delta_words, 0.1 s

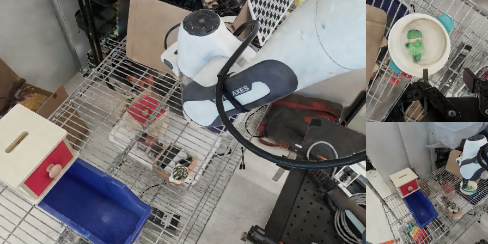R 29 740 522, -1 99 15, 5 15 -99, 60. Camera 847, 0 84 54, 100 0 0

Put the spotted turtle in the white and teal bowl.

R left 3 up 8 near 50 tipnear 3 cw 9 open 4
